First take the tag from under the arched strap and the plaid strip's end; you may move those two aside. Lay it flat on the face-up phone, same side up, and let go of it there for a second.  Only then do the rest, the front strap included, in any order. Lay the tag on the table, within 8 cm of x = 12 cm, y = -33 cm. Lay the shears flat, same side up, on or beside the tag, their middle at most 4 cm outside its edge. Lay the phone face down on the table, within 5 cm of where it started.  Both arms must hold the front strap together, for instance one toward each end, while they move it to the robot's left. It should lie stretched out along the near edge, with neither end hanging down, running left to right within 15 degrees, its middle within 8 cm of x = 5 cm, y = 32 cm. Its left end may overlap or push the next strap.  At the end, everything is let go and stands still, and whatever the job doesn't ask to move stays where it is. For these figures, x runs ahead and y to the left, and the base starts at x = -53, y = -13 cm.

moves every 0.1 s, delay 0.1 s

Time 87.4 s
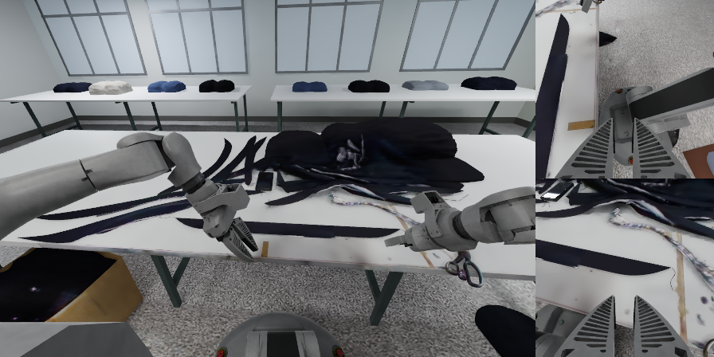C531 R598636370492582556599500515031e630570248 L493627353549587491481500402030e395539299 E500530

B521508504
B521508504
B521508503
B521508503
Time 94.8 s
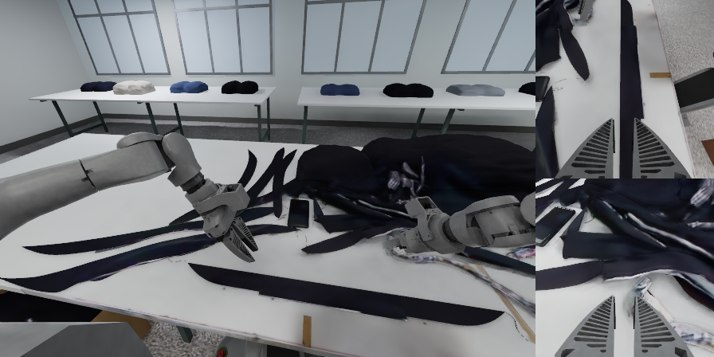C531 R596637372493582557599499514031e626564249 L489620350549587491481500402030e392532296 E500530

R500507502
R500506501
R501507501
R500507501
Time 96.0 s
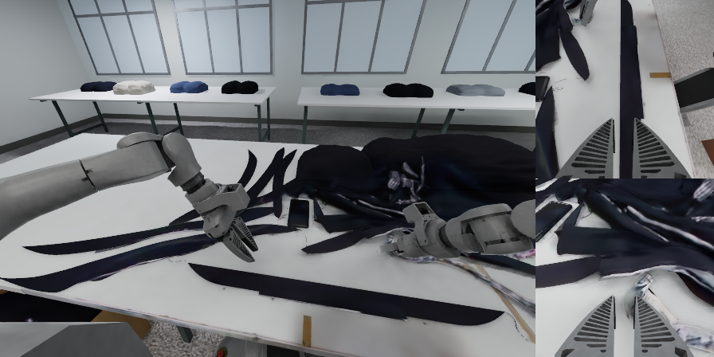C531 R596642372493582557599499514031e624566248 L489620350549587491481500402030e392532296 E500530

R500503501
R500500500
hold
hold
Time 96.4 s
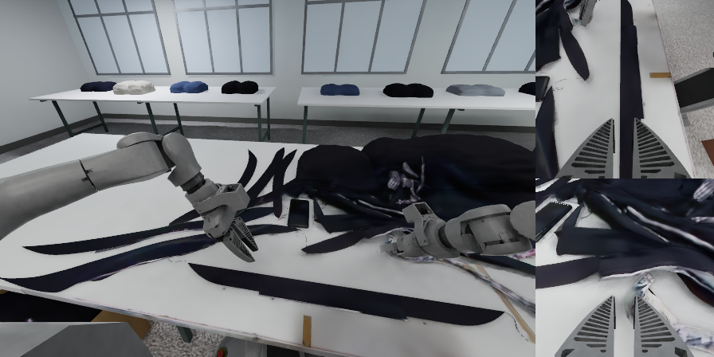C531 R596642373493582557599499514031e624567248 L489620350549587491481500402030e392532296 E500530

hold
R500500500
hold
R500500500500500500468
R500500500500500500468
R500500500500500500487
R500500500500500500491
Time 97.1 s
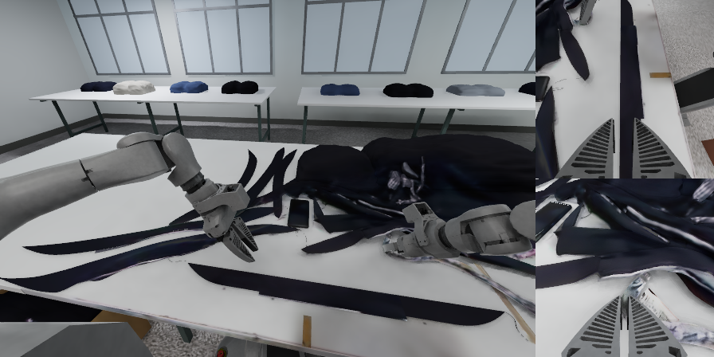C531 R596642373493582557599499513009e624567248 L489620350549587491481500402030e392532296 E500530

R500500500500500500491
R500500500500500500491
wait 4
R495495496500498500491
R491490492500497500491
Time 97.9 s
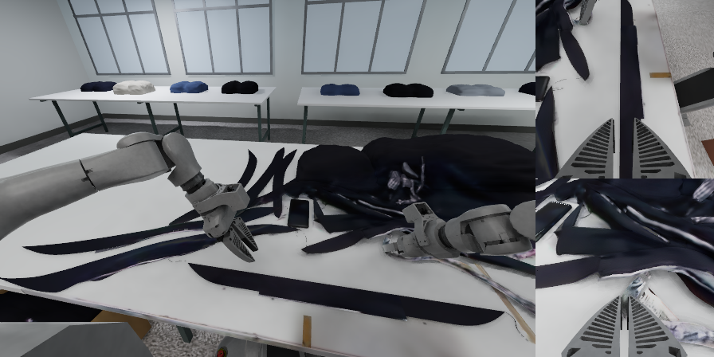C531 R596642373493582557599499514009e624566248 L489620350549587491481500402030e392532296 E500530

R483493482499493501491
R478498475499490500491
R487503481499494499491
R487506482499495500491
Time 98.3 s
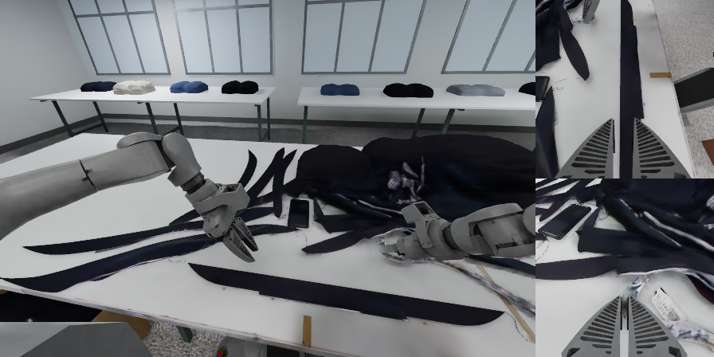C531 R590638367487582556597500523009e626564244 L489620350549587491481500402030e392532296 E500530

R487502484500494500491
R485503483499493500491
R491503490499496500491e498502495
R494502494500497499491e498504495
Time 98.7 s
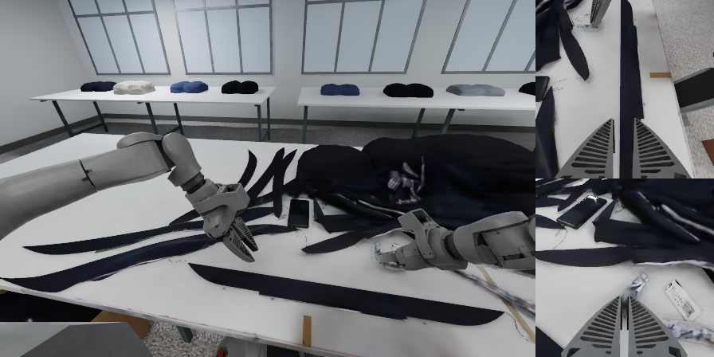C531 R585640361483582554595500530009e626563241 L489620350549587491481500402030e392532296 E500530

R493502494501497500491
R493502493
R494503493500498500491
R495502496
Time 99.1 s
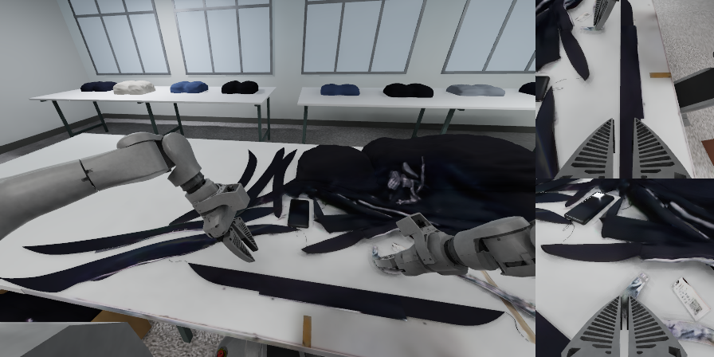C531 R582641358481582554594500533009e625564239 L489620350549587491481500402030e392532296 E500530

R495501497501498500491
R495501497501497500491
R495501496
R498500498
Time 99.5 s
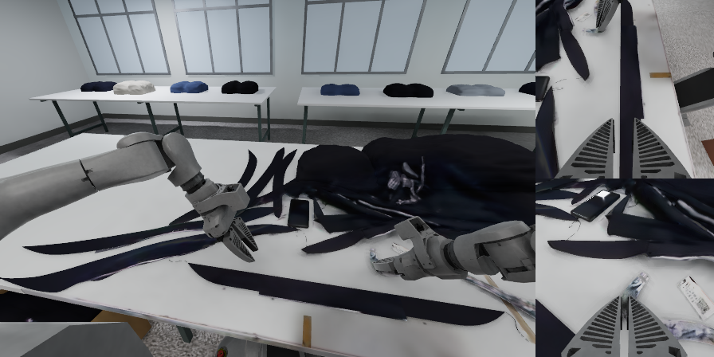C531 R581641357480582553593500536009e626563237 L489620350549587491481500402030e392532296 E500530

hold
R500499502
R500499502
R500499502
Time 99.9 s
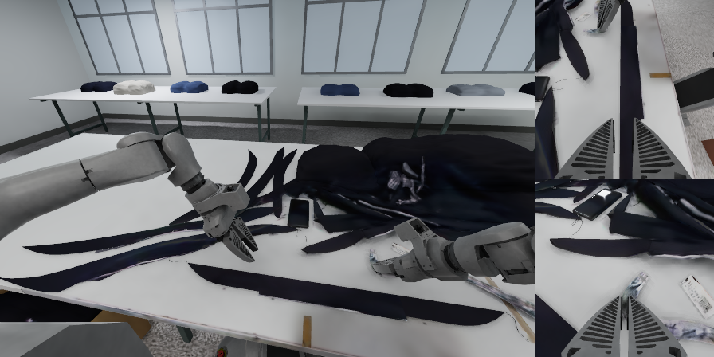C531 R580642356479582553593500537009e626563237 L489620350549587491481500402030e392532296 E500530

hold
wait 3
R500500500500500500517
R500500500500500500517
R500500500500500500515
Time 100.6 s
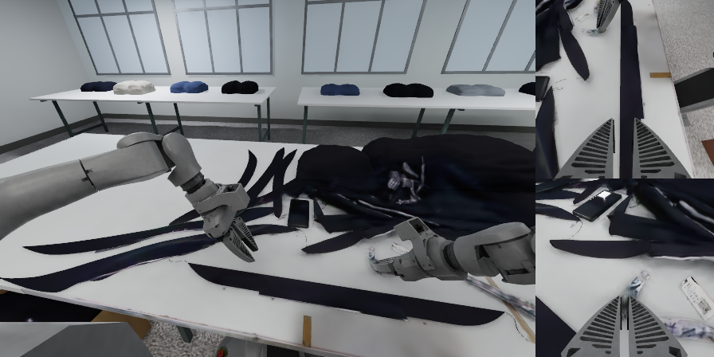C531 R580641356479582553593500536016e626563237 L489620350549587491481500402030e392532296 E500530

hold
hold
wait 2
R504488500500498500500
R507477501501497501500
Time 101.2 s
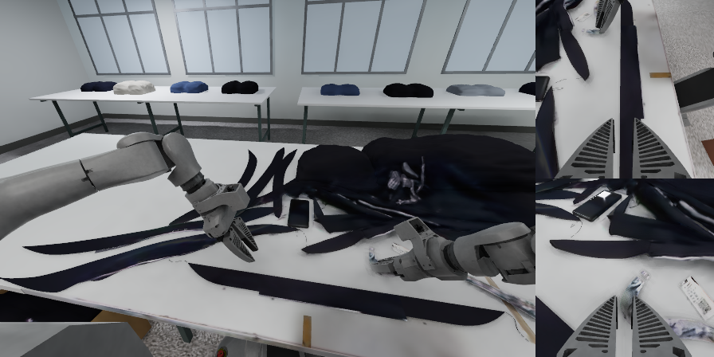C531 R580640357479582554593500537024e626563237 L489620350549587491481500402030e392532296 E500530

R517486503501491501507
R525500505502487502507
R531504508503487502509
R530505508503486503506
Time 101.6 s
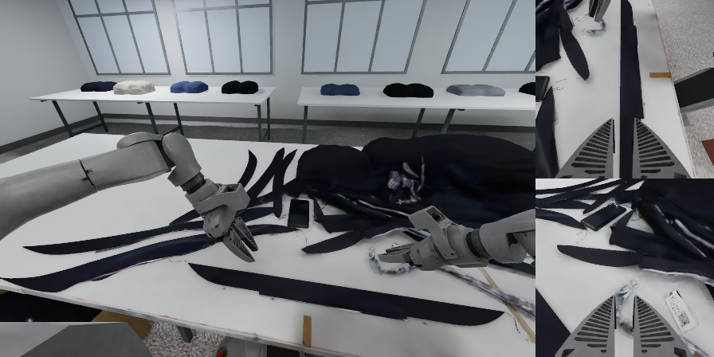C531 R587635360470579554587500549031e628558236 L489620350549587491481500402030e392532296 E500530

R531503511503486503508e502497510
R532502513504486502506e501503517
R530496519505488503508
R529494520505490502505
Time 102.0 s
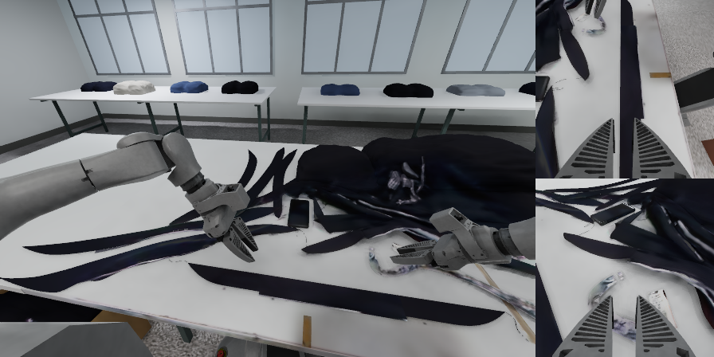C531 R598638362455575549575502566039e629556239 L489620350549587491481500402030e392532296 E500530

R521492517504494500500
R516494516503497500500e494515515
R513501512502498500500e491521514
R509498513
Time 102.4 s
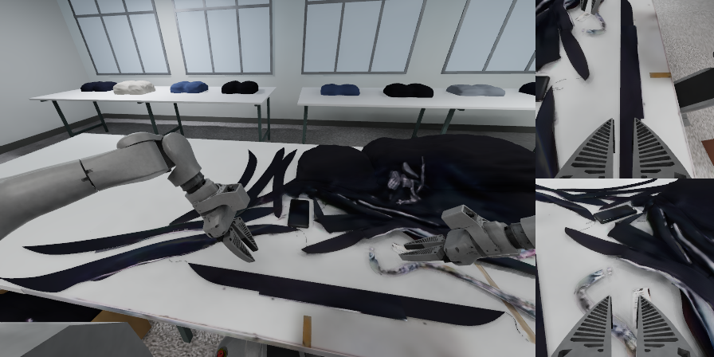C531 R606638366451574546569500573042e629558246 L489620350549587491481500402030e392532296 E500530

R507498511
R507502507
R507502507
R505499506e495509507
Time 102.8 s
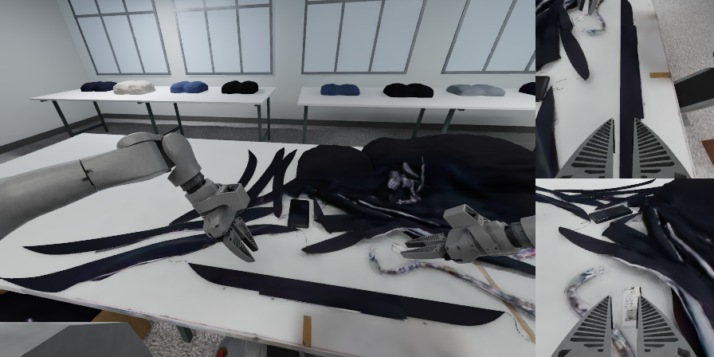C531 R608639368450573547569500572042e627561249 L489620350549587491481500402030e392532296 E500530

R504500504e494510506
R504501505
R506503505
R505503505
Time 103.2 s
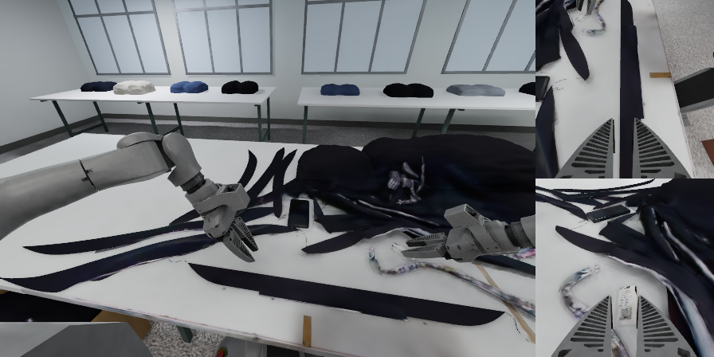C531 R610640370450572548569499572042e626564251 L489620350549587491481500402030e392532296 E500530

R504500505
R502499503
hold
hold
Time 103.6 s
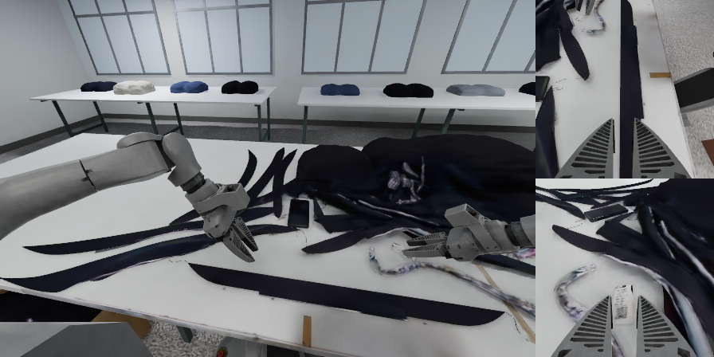C531 R612641371450572548569499572042e625565252 L489620350549587491481500402030e392532296 E500530

hold
R500501500
R500502499
R500503499
R500503498
R500503498
R500503499
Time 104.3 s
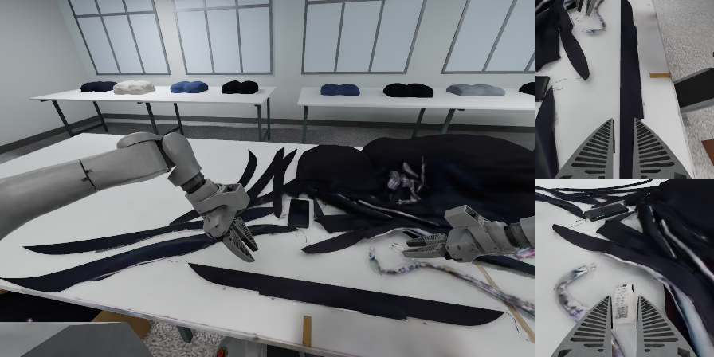C531 R611642371450572548569500572042e625565252 L489620350549587491481500402030e392532296 E500530

R500502500
R500503500
R500502501
R501502501
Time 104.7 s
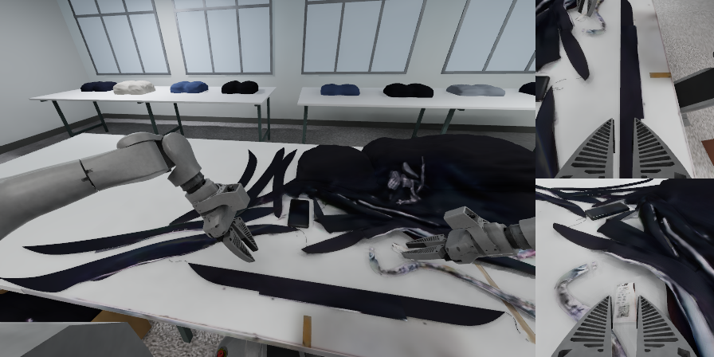C531 R611643370450572548569500573042e625566252 L489620350549587491481500402030e392532296 E500530

R501501501
R501501501
R501502501
R501502501
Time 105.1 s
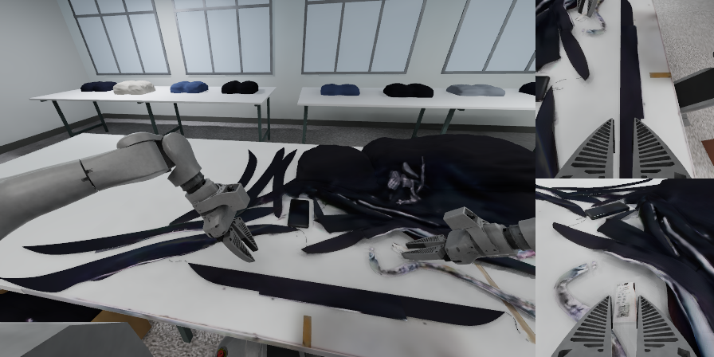C531 R611643371450572548569500572042e624566252 L489620350549587491481500402030e392532296 E500530

R500500500
hold
hold
hold
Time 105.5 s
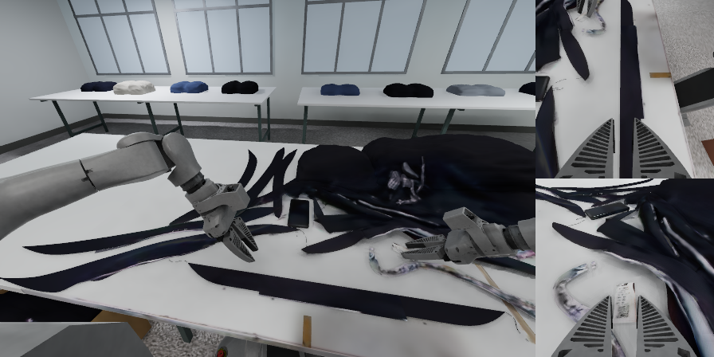C531 R611643371450572548569499573042e624566252 L489620350549587491481500402030e392532296 E500530

hold
R501501500
R501502500
R501502500500501500495
R500502500500501500495
R500502500500500500494
R501501500500501500494
R501500500500501500495
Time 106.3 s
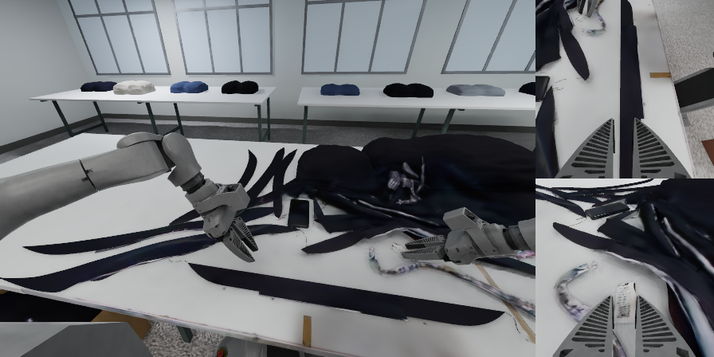C531 R611643371450572548569499573037e624566252 L489620350549587491481500402030e392532296 E500530

R501500499499501500494
R501500500499500501494
R501500500500500501494
R501500500500500500494
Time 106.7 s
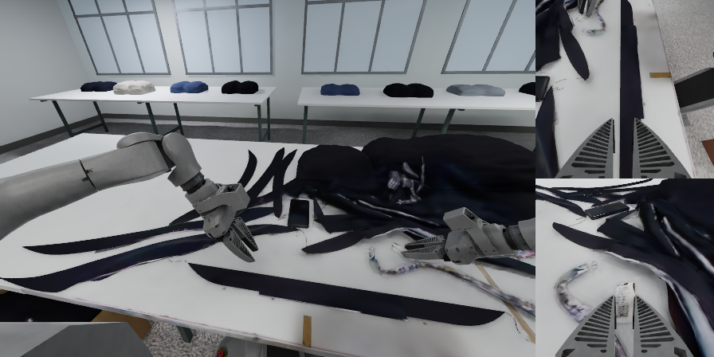C531 R611643371450572548569500572029e624566252 L489620350549587491481500402030e392532296 E500530

R500500500500500500495
R500500500500501500495
R501500500500501500507
hold
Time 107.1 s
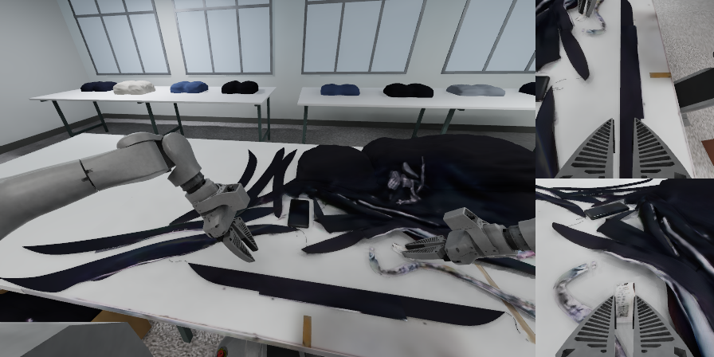C531 R611643371450572548569500572029e624566252 L489620350549587491481500402030e392532296 E500530

hold
hold
R499492496
R499483493500502500500
R491477494499503500500
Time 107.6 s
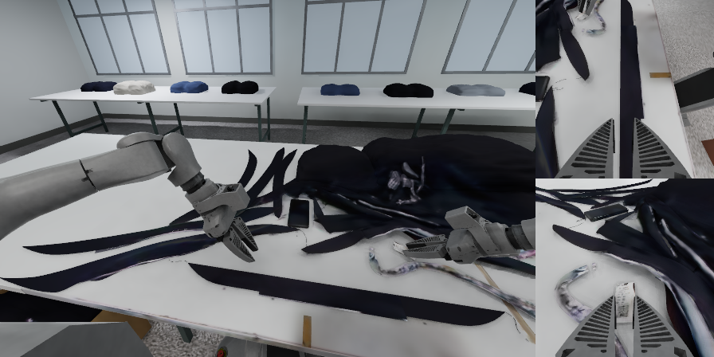C531 R611640371451572549570499571029e625565250 L489620350549587491481500402030e392532296 E500530

R483479493498504500500
R477479498499505500500
R473482500499505500500e498503490
R470486506499505500500e496508498
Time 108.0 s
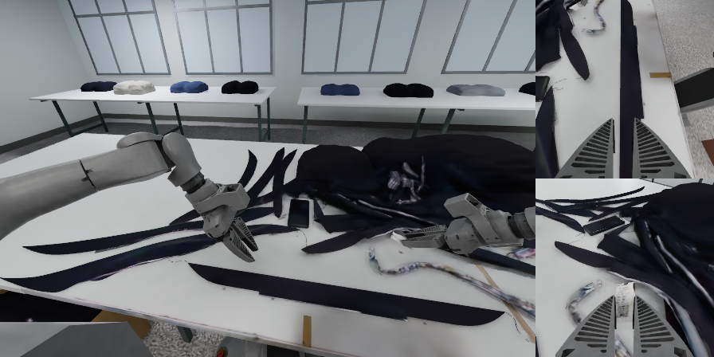C531 R606630371454572552575499566029e627561245 L489620350549587491481500402030e392532296 E500530

R470488512499506500500
R469491517500506500500
R468495520501506500500
R468496522501506501500
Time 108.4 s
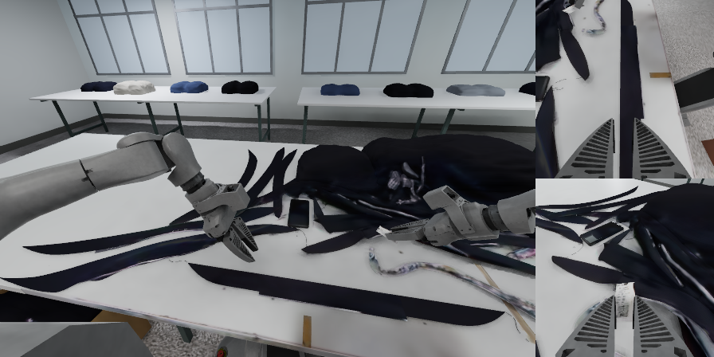C531 R594627375460573555581500559029e625564247 L489620350549587491481500402030e392532296 E500530

R468494523501505501500
R469493524502505500500
R469493525502506500500
R468494524502506501500
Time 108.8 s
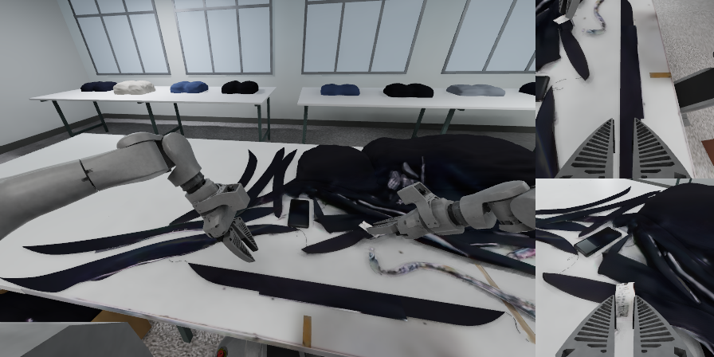C531 R584628382464573558585500553029e622569253 L489620350549587491481500402030e392532296 E500530

R467493525502505501500
R467494524501505501500
R467493525501506501500
R466493524502506501500
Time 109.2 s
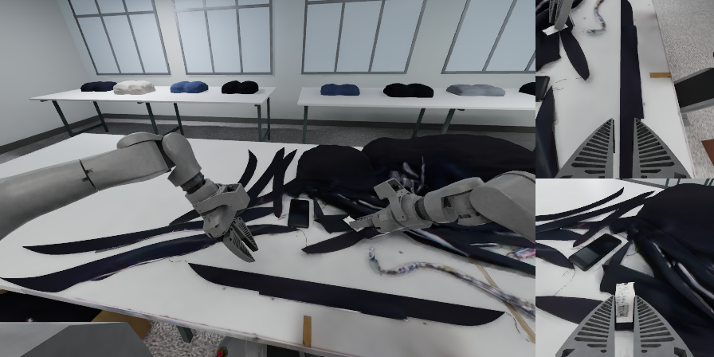C531 R572629391470574561590499544029e612578264 L489620350549587491481500402030e392532296 E500530

R464494523502505501500
R464495523501505502500e472510525
R466495524501506501500e473507526
R471495524501506500500
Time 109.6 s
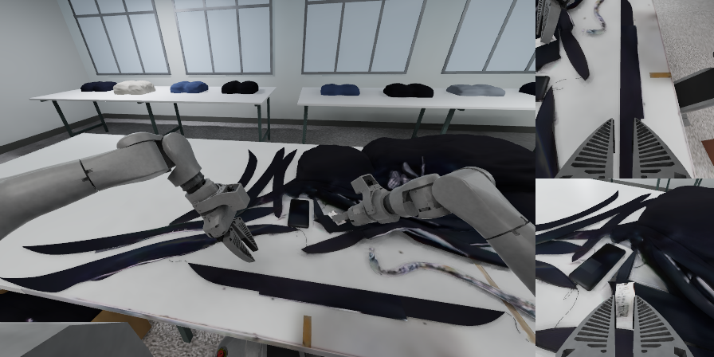C531 R560629398474573563592500538029e601584272 L489620350549587491481500402030e392532296 E500530

R468496523501505501500
R466497522501505502500
R467497523501506501500
R468499522501506500500e472499520
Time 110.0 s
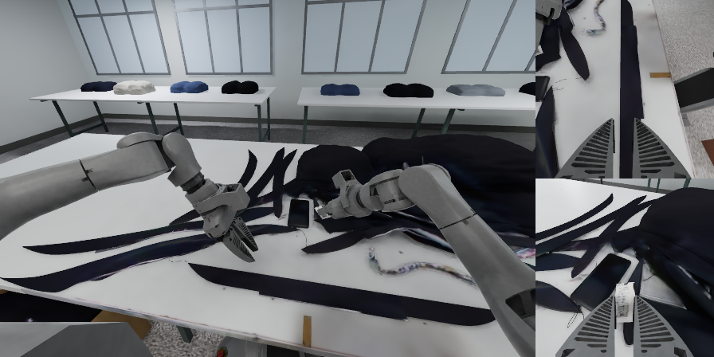C531 R548630407480573566596500529029e586587282 L489620350549587491481500402030e392532296 E500530

R467500522501505500500e477496519
R475502522501504501500
R478505518501503501500
R485506515502503500500
